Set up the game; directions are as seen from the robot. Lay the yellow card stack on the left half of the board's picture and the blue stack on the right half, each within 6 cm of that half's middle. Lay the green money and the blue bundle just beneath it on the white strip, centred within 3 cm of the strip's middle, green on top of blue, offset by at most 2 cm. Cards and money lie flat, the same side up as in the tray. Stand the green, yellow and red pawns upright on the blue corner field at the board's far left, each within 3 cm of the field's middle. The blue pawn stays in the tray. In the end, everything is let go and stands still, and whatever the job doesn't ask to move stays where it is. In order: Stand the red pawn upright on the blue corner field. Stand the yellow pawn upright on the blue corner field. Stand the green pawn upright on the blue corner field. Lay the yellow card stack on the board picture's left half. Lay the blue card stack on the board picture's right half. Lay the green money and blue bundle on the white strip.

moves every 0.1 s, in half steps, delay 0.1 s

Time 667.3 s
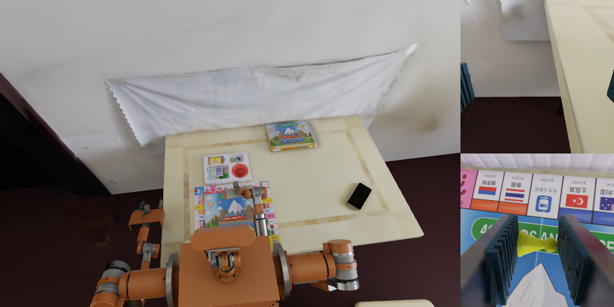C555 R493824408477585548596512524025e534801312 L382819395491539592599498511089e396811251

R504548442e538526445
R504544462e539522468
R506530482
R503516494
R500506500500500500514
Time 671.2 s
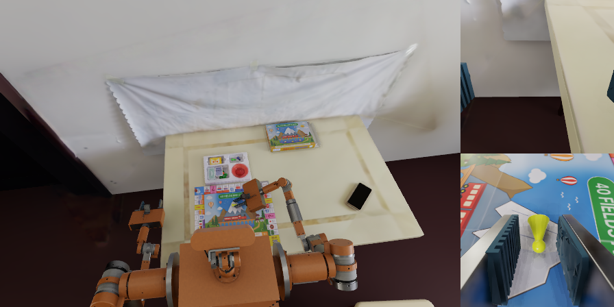C555 R495833397419557485481500598024e580806336 L382819395491539592599498511089e396811251

R498504500500500500482
R500502500500500500482
R500502500500500500492
hold
hold
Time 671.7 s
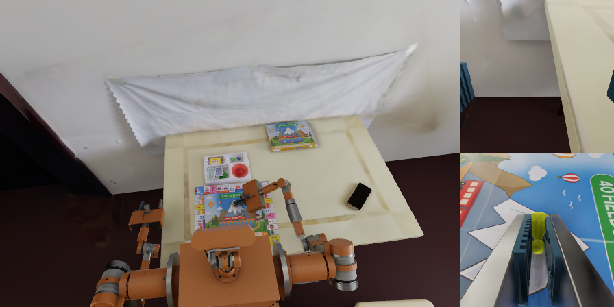C555 R495833397419557485481500598008e580806336 L382819395491539592599498511089e396811251

hold
R500490500
R500480500
R487470507518492498500
R475462514537484496500
R454466522561474492500
R439472530583464490500
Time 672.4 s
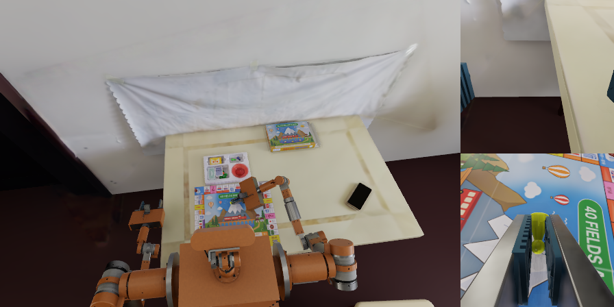C555 R489826400423563492470474592008e578805338 L382819395491539592599498511089e396811251

R435476528587460491500
R435476528587462491500
R435480528586460488500
R437484528584458484500
R439494526577456473500
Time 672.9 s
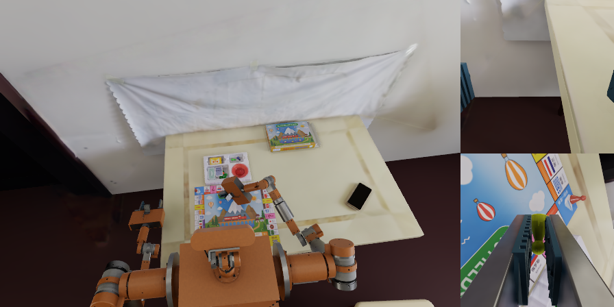C555 R470821409430568522435426518008e574801345 L382819395491539592599498511089e396811251

R440504522572454463500
R437510524571454457500
R439512524569454453500
R439510524567452452500
R439510524565454452500
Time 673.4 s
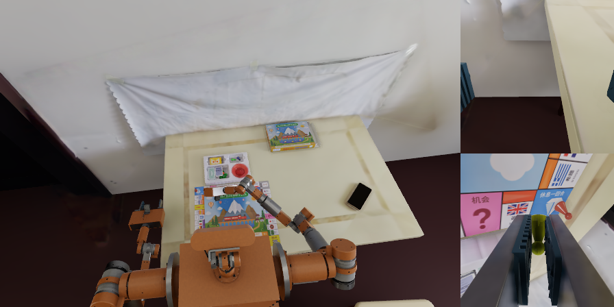C555 R454824416446573542420473446008e565793356 L382819395491539592599498511089e396811251

R448520521552466463500
R456530520537474475500
R472536515518486486500
R489536511
R491522505
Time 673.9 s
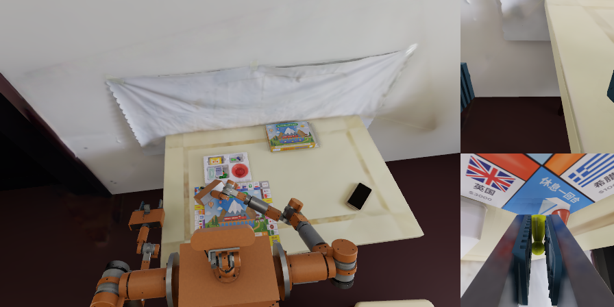C555 R446831420451571551428499431008e558787361 L382819395491539592599498511089e396811251

R498512502
R500504500500500500510
R500502500500500500510
R500502500500500500505
hold
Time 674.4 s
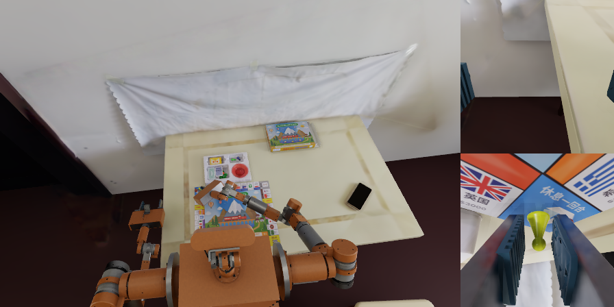C555 R445833420451571551428499431017e557787361 L382819395491539592599498511089e396811251

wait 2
R503494494
R507486491
R513462487500502502500
R519442486
R524444500492522515500
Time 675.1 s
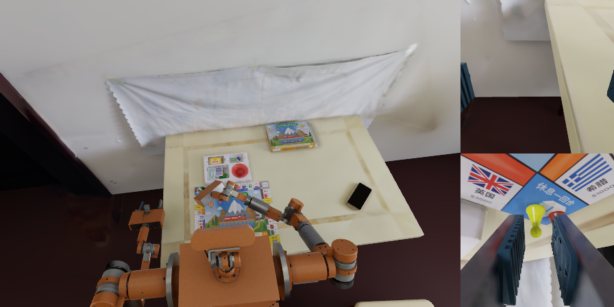C555 R448826417451571551427499431017e559789360 L382819395491539592599498511089e396811251

R526450517485540529500
R531466531476556540500
R536482540469570547500
R540486542469576551500e470536441
R538488542469576551500e460528442
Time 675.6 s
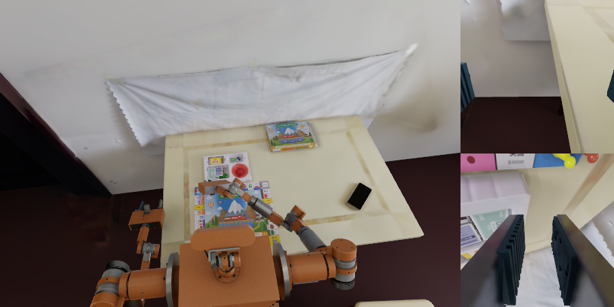C555 R458817427458566562411456486017e557793353 L382819395491539592599498511089e396811251

R538490540467578553500
R538488540467578553500
R538488542469576553500
R536488540471574553500
R534494540474572556513
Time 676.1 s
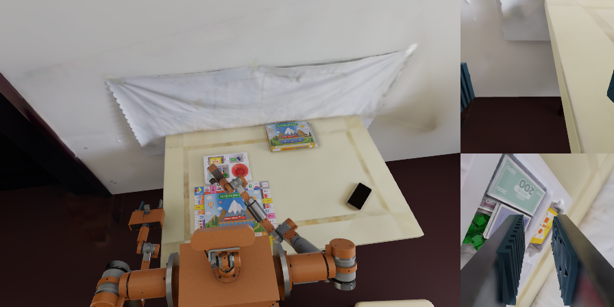C555 R470813441474568569469427561021e543796340 L382819395491539592599498511089e396811251

R534500540480572560513
R534508538488572563506
R534512540492572563500
R534516538493572566500
R536516538493572568500
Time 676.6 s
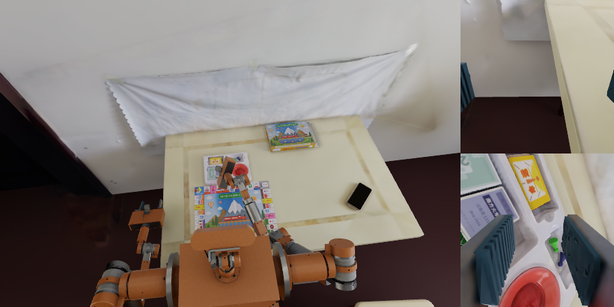C555 R480815451484563576551439561031e534793334 L382819395491539592599498511089e396811251

R536514538491572565500e476484498
R534514538493572566500e479480512
R536510542496570564500
R536512540494570564500
R528520537495558552500
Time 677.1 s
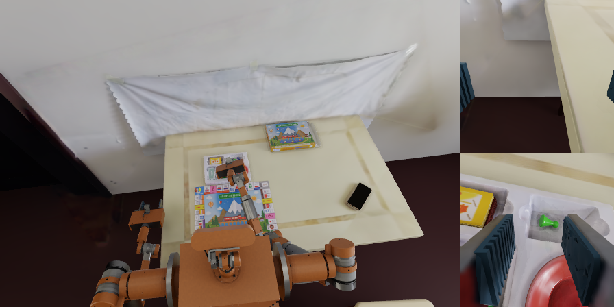C555 R491819462500562578600493505031e528789335 L382819395491539592599498511089e396811251

R523528536496546542500e506478545
R513534533498526524500e522488546
R509536531499508506500
R504526520
R503514512
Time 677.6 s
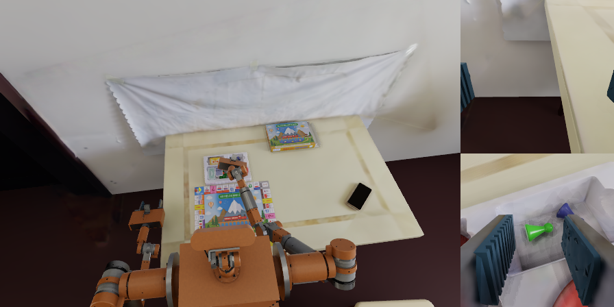C555 R494828470504564577598513484031e528784343 L382819395491539592599498511089e396811251

R501504506
hold
hold
hold
R500504502
R500506504
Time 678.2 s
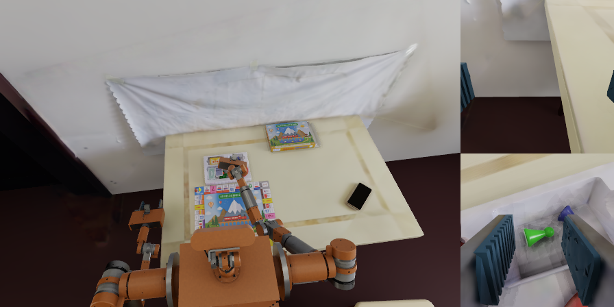C555 R494828471504564577598513484031e529783346 L382819395491539592599498511089e396811251

R501510510
R502514516
R502518516
R502518516
R503510512500500502500
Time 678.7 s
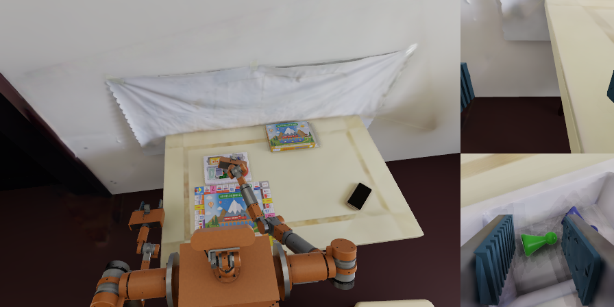C555 R494832475504564577598514484031e530781349 L382819395491539592599498511089e396811251

R503506508
R502504502e511500509
Re509502507
hold
hold
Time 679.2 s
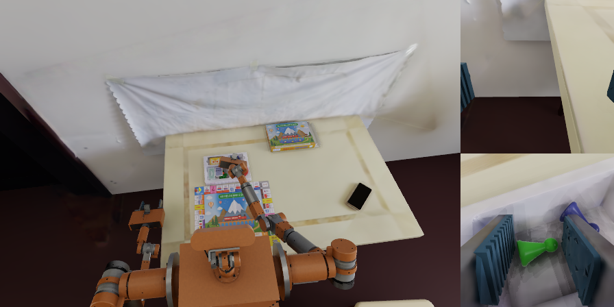C555 R494833475504564577598514484031e532781351 L382819395491539592599498511089e396811251

hold
R500500500500500500488
R500500500500500500488
R500500500500500500494
R500500500500500500494
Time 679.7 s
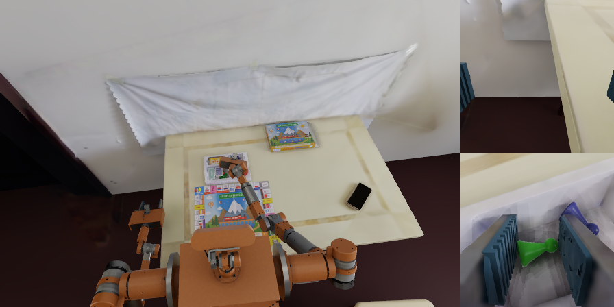C555 R494833475504564577598514484026e532781351 L382819395491539592599498511089e396811251

R500500502500500500494
R500500500500500500504
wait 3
R500492500
R500484500
R500466498
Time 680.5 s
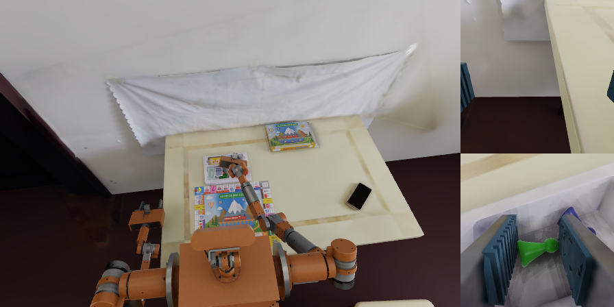C555 R495831476504564577598514483026e531782349 L382819395491539592599498511089e396811251

R501450494
R500452464500496500500
R498458438500492500500
R498482401500486500500
R496494375500480500500e523578390
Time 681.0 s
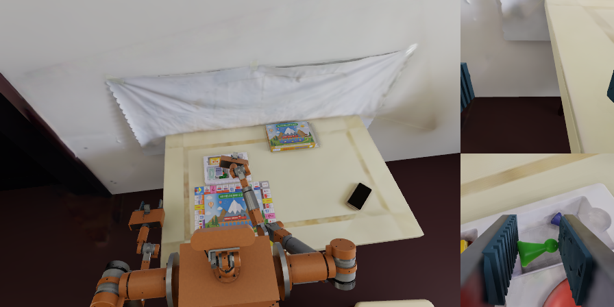C555 R495819463499563577599514490026e531789337 L382819395491539592599498511089e396811251

R499498369500478502500e537574391
R499504367500476500500
R499508365500476500500
R497508369500476500500
R501512371500480500500
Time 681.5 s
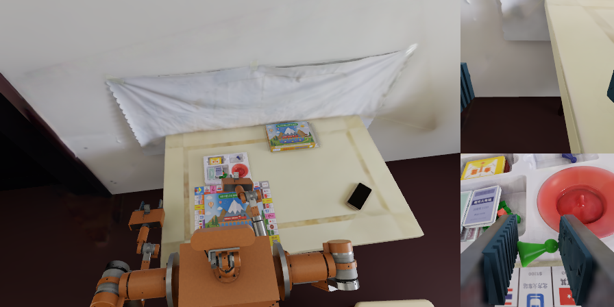C555 R493820424480563575598515514026e540804305 L382819395491539592599498511089e396811251

R503518374500480500490
R505538394498486498504e549520410
R508550416
R506550438498498500490
R504548458
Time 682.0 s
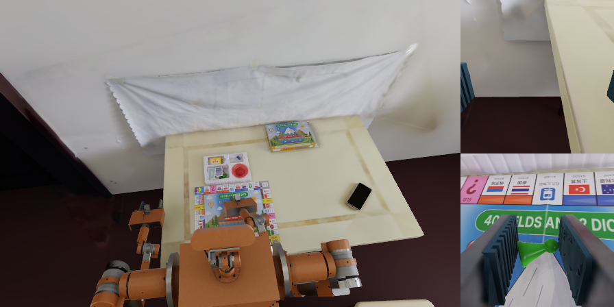C555 R494829402474564572596514523026e549809286 L382819395491539592599498511089e396811251

R504532478500500500504
R503516492
R500506498500500500514
R500502500500500500511
hold
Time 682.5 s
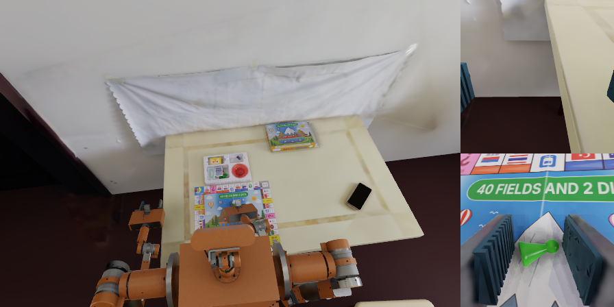C555 R494833399474564572596514523037e552809281 L382819395491539592599498511089e396811251

hold
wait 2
R500492500
R500482500
R500474500502482500500
R500472502504464500500
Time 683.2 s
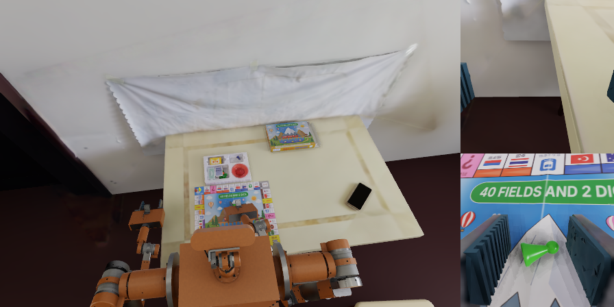C555 R493829398468564570594515529037e558810287 L382819395491539592599498511089e396811251

R508482505508442499487
R512492505510424499487
R523502510510418499494
R523502510510418499500
R525504511510420497500
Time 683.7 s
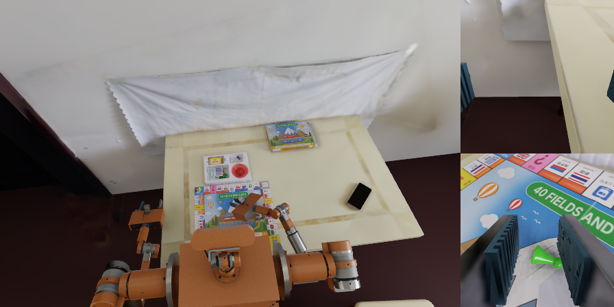C555 R494826398427558537553512584024e589812314 L382819395491539592599498511089e396811251

R519498512510422499500
R517500510510420501500
R513498509510418501500
R511498507508420501500
R509498509508424501500
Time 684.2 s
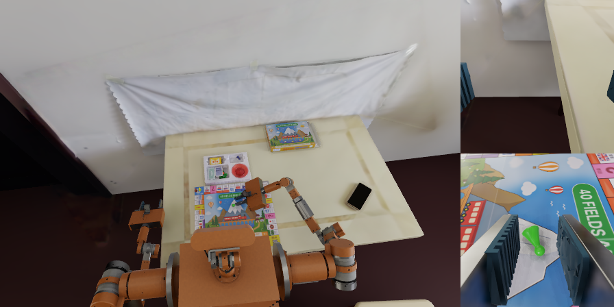C555 R497827398420557479476503597024e598799346 L382819395491539592599498511089e396811251

R501506506506448501500
R492510503506470501500
R492512497502484500500
R494510499
R496504500
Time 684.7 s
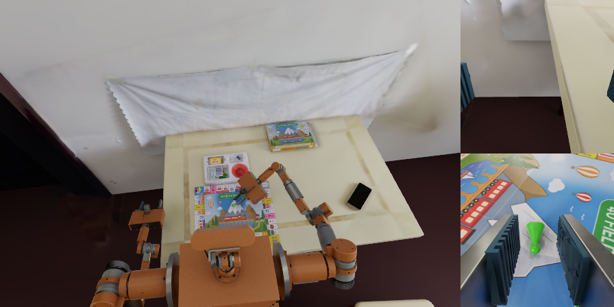C555 R496829399429557459449500586024e587790361 L382819395491539592599498511089e396811251

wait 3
R500504498
R498508498
R496516496500502500500
R493522493500504500500
R495518493
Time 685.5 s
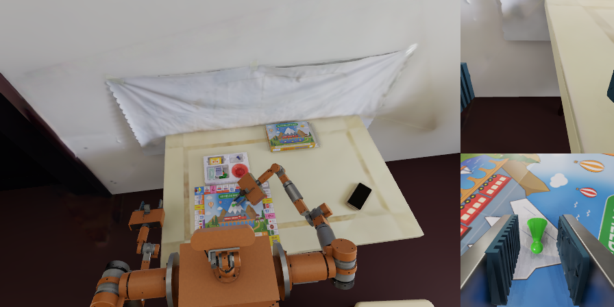C555 R495832397429557460451500587024e587791360 L382819395491539592599498511089e396811251

R497512494
R498506498500502500482
R500502500500502500482
R500500500500500500491
hold
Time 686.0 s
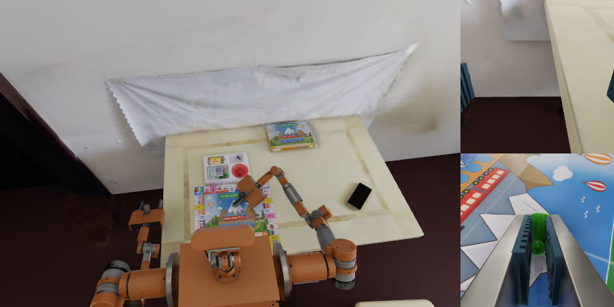C555 R495834396428557460451500587008e587792359 L382819395491539592599498511089e396811251

hold
hold
R500490500
R500480500
R487470505518494504500
R475464510534490505500
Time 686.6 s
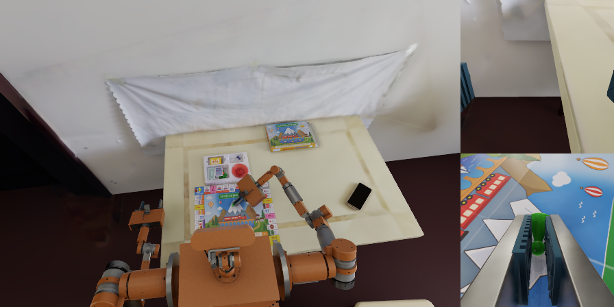C555 R494830397429559462450495586008e587792359 L382819395491539592599498511089e396811251

R456468514558482508500
R442474520581474510500
R436474522585470510500
R434478518585470510500
R432482519586470507500
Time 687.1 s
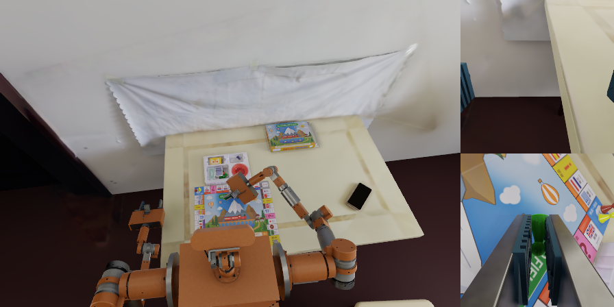C555 R478822404428569494437438547008e587793359 L382819395491539592599498511089e396811251

R432484515586468503500
R434492518581464490500
R438504514575462473500
R434506516576460463500
R434510516575462455500
